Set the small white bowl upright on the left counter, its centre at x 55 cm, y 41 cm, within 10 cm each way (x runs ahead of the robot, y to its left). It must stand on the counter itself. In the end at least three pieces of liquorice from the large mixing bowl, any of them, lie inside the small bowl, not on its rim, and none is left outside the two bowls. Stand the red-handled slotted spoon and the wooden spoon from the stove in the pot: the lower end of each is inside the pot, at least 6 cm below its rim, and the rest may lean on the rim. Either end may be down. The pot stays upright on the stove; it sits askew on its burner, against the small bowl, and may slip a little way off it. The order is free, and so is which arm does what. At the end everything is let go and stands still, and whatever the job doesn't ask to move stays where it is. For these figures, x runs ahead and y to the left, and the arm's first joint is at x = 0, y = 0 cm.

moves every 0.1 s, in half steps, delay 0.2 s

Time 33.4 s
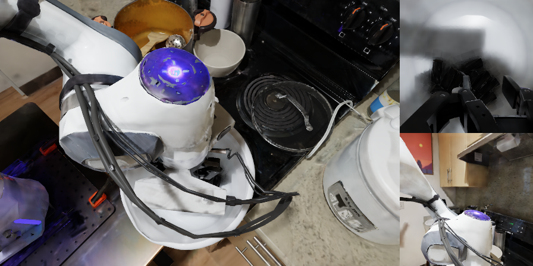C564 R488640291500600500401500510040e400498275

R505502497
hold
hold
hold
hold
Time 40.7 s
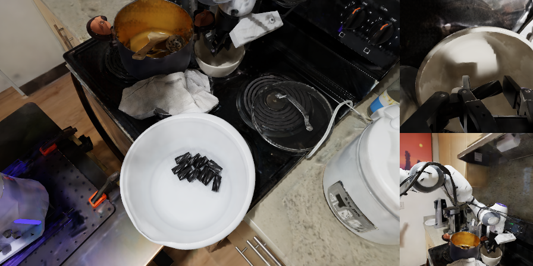C564 R510651391489599511416496445040e434527321

R507550505
R510532504504496501490
R510518502504496501490
R512506502504496501490
R512500500506496501490
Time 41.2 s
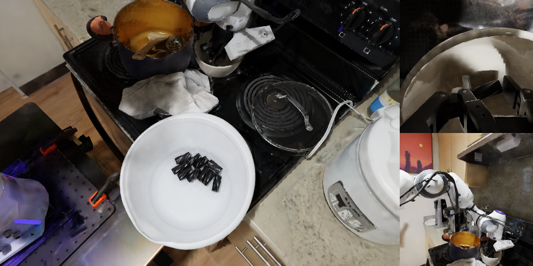C564 R509660392489599510416496446040e436532324

R512500500506496501490
R511500498504496501490
R511502498
R507502497
R504502501
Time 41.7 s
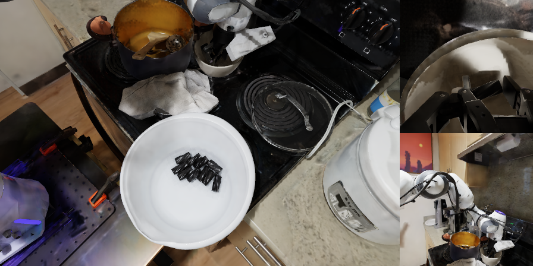C564 R510659392489599512417497444040e436532324

hold
hold
hold
hold
hold
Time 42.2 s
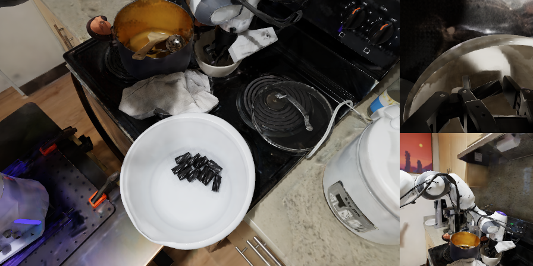C564 R511660392488599512417497444040e437533323

hold
hold
R498500498500500500514
R498500498500500500510
R498500498500500500510
hold
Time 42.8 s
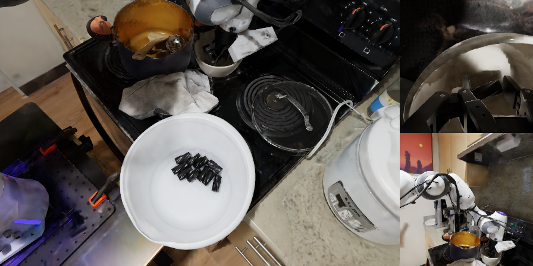C564 R511660392488599512417497444046e437533323

hold
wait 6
R501480494
R503462492
R508420487
R511382482
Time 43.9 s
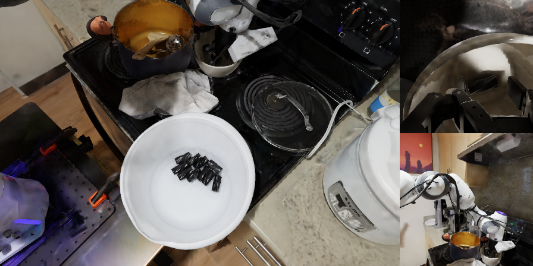C564 R511659392489599513417498444050e437531322

R511344471
R513320462496502501500
R497332424492518501500
R482354391488536498500
R456406353484554499500
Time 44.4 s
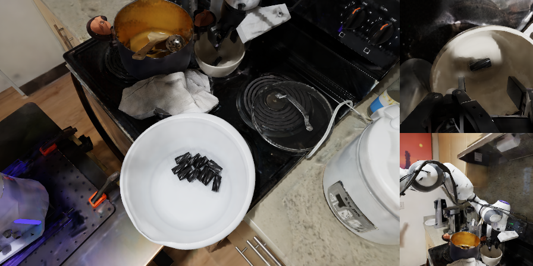C564 R514635389489598515416499445050e431522316

R432446326482566499500
R416472313480574499500
R413482311482578497500
R410482316482580497500
R409480318484580497500
